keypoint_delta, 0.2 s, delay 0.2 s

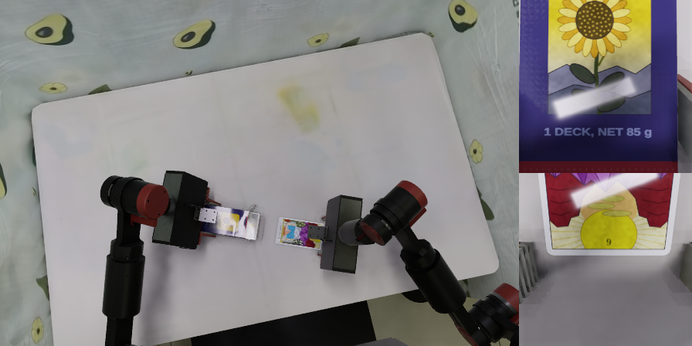R 144 962 57, -12 99 2, 15 -1 99, 70. L -104 956 94, 43 90 -6, -15 0 -99, 60. Camera 976, 0 98 20, 100 0 0

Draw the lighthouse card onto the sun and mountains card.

R499489499501500504500500495 L500500500501500504499500496
